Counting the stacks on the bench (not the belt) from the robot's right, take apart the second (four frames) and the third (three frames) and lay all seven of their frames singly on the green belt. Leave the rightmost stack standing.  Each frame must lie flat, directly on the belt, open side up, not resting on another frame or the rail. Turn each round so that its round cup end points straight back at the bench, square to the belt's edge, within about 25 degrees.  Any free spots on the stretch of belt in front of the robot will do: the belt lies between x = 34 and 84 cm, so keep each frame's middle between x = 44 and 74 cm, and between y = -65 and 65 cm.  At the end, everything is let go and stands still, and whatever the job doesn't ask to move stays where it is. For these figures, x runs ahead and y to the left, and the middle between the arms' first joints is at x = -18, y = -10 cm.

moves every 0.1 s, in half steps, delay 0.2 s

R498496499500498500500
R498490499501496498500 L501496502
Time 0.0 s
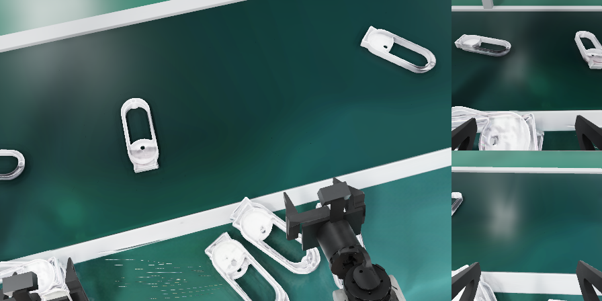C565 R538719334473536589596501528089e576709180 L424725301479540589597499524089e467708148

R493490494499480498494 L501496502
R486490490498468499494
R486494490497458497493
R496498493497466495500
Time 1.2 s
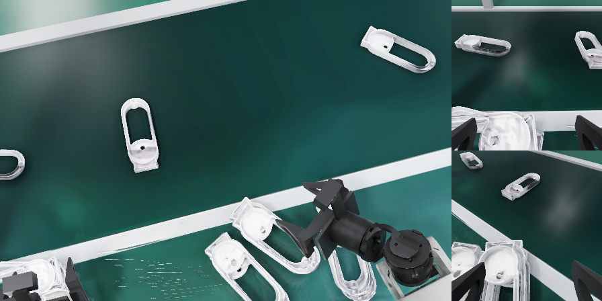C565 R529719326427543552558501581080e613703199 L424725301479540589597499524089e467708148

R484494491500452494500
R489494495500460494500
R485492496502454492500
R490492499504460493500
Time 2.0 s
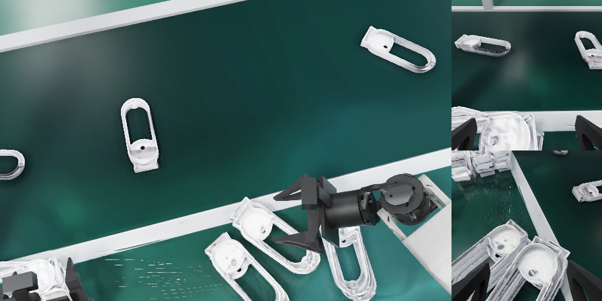C565 R522719319414551499500502600071e630694230 L424725301479540589597499524089e467708148

R485488502506460493500
R487488503506460493500
R483488502508458494500
R485488502508458494500
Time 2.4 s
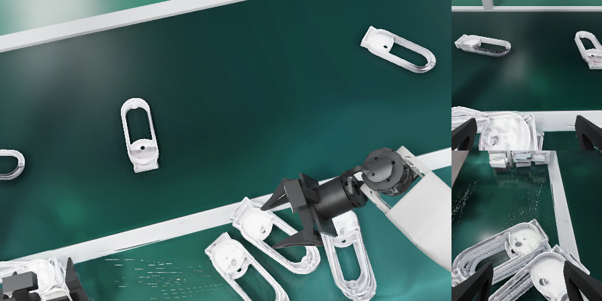C565 R519720315421556474470502596065e630692245 L424725301479540589597499524089e467708148

R476488496511442490500
R469488492516424488492
R459488485521408485492e425478639
R453486481524392486492e412470652
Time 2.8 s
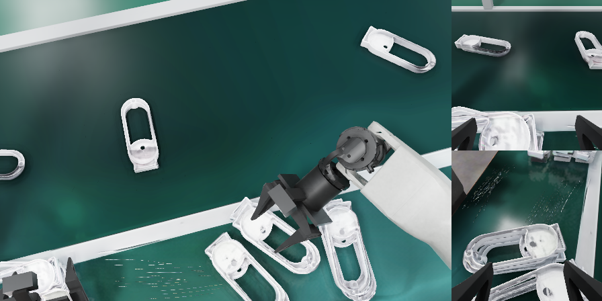C565 R517720312437562453442502581064e626690259 L424725301479540589597499524089e467708148

R454488477531376484500e413430684
R452488479542362484495e413392711
R451490474550346484500e402356733
R449490474559328487494e387332743
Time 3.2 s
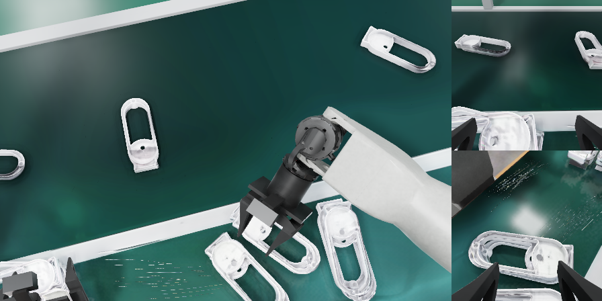C565 R512720308457567439418501558053e618688272 L424725301479540589597499524089e467708148

R450492472567310491500e371310751
R450498472574296495494e359296748
R450504470581284501500e349298739
R456514472580284503495e349304723
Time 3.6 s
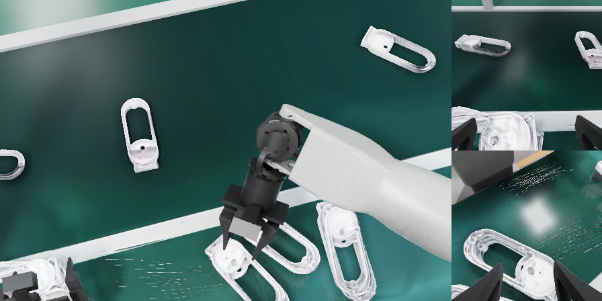C565 R506720304475572436406496533046e613683284 L424725301479540589597499524089e467708148

R462524473581284505500e350312704
R471526478576296504494e357318687
R479526484572310503500e365324671
R490524489564328501500e378340647
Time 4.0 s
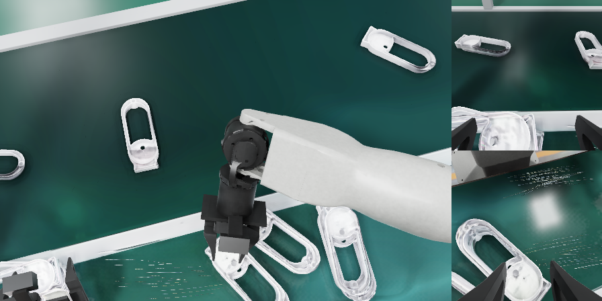C565 R501720302490579439401492506040e607675296 L424725301479540589597499524089e467708148

R497520495556348499500e392358626
R503514503549370496500e408378604
R504508507538394496500e424396583
R505502514530420496500e442418563
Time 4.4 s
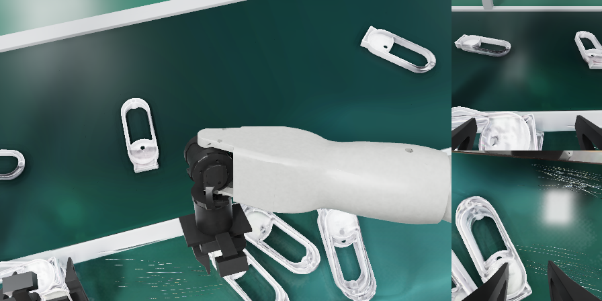C565 R498723299509587452406492468036e600665307 L424725301479540589597499524089e467708148

R502494515521446497500e459440543
R494488515513472499500e475464524
R489486510504492501500
R493494502
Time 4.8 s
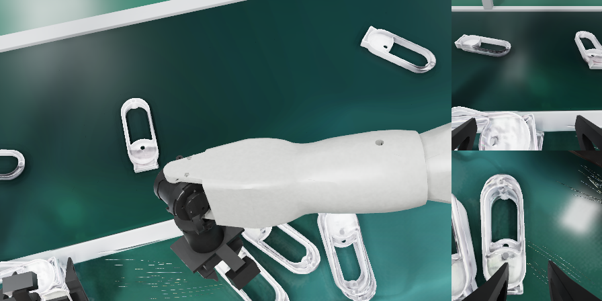C565 R500724299526592471425500434036e593655315 L424725301479540589597499524089e467708148

R496496501
R496498501
R498498501
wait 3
R514520485
R533540471
R543558464500498500500e534516482
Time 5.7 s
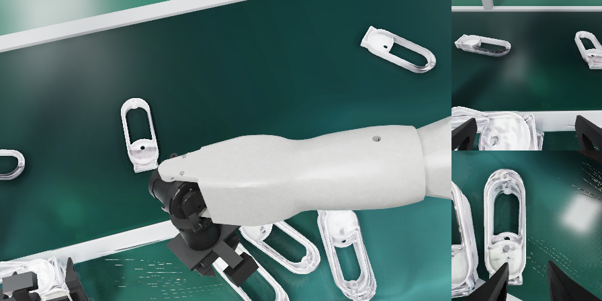C565 R499723300526593473427501432036e592654316 L424725301479540589597499524089e467708148

R548566461e534518480
R533552476
R517544484
R514552485
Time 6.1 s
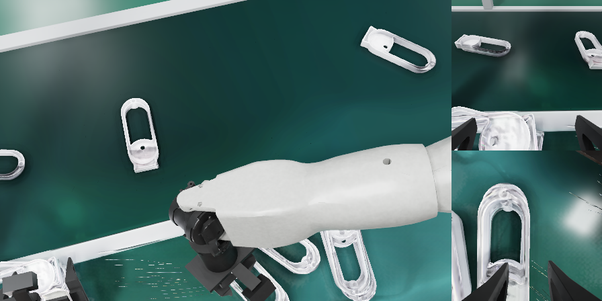C565 R506734294527592474428502431036e596658313 L424725301479540589597499524089e467708148

R509542490
R505530495
R501512498498500501464
R499502502499500502464
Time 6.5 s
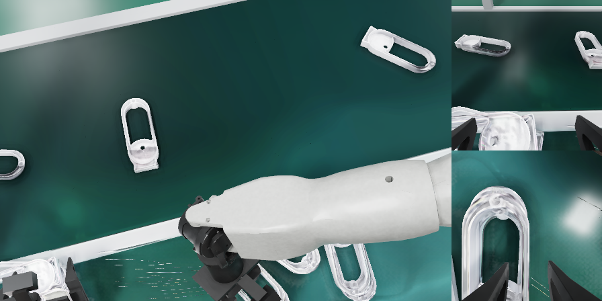C565 R509742292527593473428501431036e598662310 L424725301479540589597499524089e467708148

R499498502500500500479
R499500502500500500495
R500500500500500500495
R499500502500500500495
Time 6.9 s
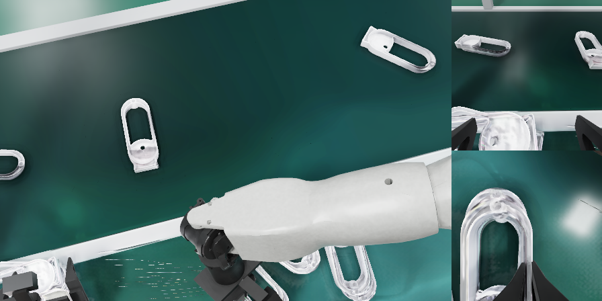C565 R509743291527592473428500431006e598663309 L424725301479540589597499524089e467708148

R495492497
R493484494
R488464491
R485446488
R486440490
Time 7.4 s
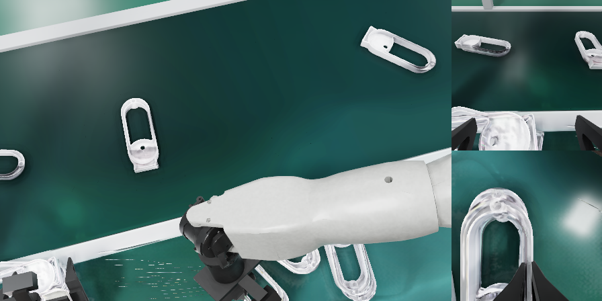C565 R509742291527592473427501431006e598662310 L424725301479540589597499524089e467708148

R490442497
R496466501
R498488499
hold
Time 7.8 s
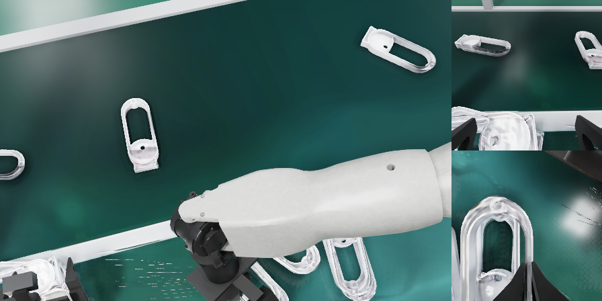C565 R506731290527592473428500431006e597658312 L424725301479540589597499524089e467708148

hold
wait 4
R499478502500504500495 L502468501
R498454506500506500495 L504436499499502504500
R492456521498522499495 L515426504499504504494
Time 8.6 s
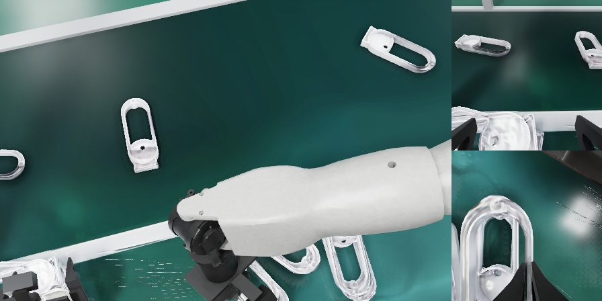C565 R506730289527592473428500431006e597656313 L424725301479541589597499524089e467708148

R483464539501538498495 L521442508498508501494
R483486556497562497495 L541472511494514498494
R480498565493578496495 L549488511492516500500
R484504576491588495495 L563496513490522499495
